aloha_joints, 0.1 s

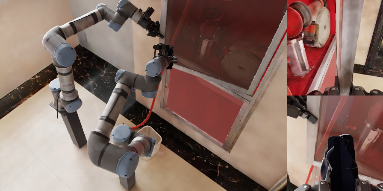R joints -73 -51 -116 -46 90 -15, 413 -300 1147, 80 25 -54, 42 -88 21, 36. L joints -99 -96 -84 -54 35 49, 548 -155 1139, 20 -86 -47, -97 -23 0, 15. Camera -538 -906 2253, 47 39 -79, 64 -77 0
[-1.726, -1.684, -1.466, -0.943, 0.612, 0.851, 0.17, -1.266, -0.883, -2.023, -0.809, 1.575, -0.261, 0.41]

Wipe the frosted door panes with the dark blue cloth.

[-1.726, -1.684, -1.466, -0.943, 0.612, 0.851, 0.00, -1.095, -0.976, -1.790, -0.844, 1.382, -0.098, 0.00]
